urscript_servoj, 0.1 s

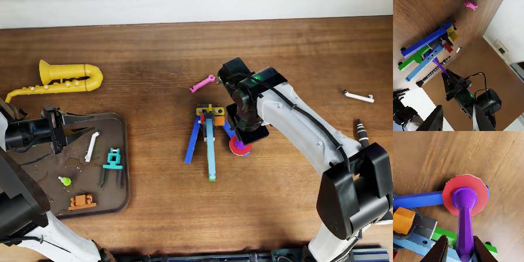R joints 27 107 85 -68 1 97, 318 -94 116, 1 -1 -100, -93 -37 -1, 21. L joints 32 112 81 -85 65 -18, 333 278 181, 32 -87 -37, 78 2 63, 25. Camera 27 35 890, 36 -1 -93, -4 -100 0
servoj([0.4648, 1.8608, 1.4820, -1.1858, 0.0223, 1.6930]) # right
rq_move(199) # right
servoj([0.5531, 1.9576, 1.4182, -1.4821, 1.1406, -0.3124]) # left
rq_move(187) # left

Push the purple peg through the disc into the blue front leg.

servoj([0.4661, 1.8555, 1.4789, -1.1840, 0.0322, 1.0836]) # right
rq_move(201) # right
rq_move(186) # left
